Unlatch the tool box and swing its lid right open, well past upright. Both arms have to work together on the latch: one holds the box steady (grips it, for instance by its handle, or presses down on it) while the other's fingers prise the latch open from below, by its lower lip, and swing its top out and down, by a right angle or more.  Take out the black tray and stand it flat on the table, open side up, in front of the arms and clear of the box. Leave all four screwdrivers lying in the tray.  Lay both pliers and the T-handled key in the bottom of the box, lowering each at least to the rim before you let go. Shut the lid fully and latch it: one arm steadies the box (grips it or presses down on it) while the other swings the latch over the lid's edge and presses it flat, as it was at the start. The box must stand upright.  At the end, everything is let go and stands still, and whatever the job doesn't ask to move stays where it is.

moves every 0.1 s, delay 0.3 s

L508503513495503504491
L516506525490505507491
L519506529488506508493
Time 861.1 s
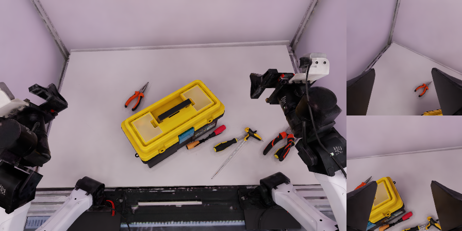C559 R559635362486503599597521513089 L407626344461495592589473537089

L523507534486508510491
L523506534486509511491
L518501524490508508494
L518502525489509508500
L519504527488509508500
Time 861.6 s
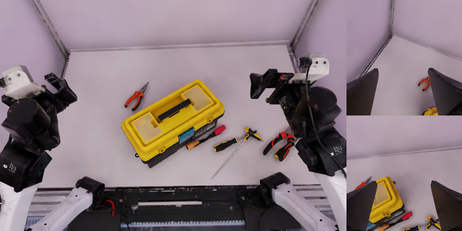C559 R559635362486503599597521513089 L413631355466508594593487535072

L516503524490508507500
L518507527489509508500
L518511528488509508500
L514506523490508506500
L515508525490508506500
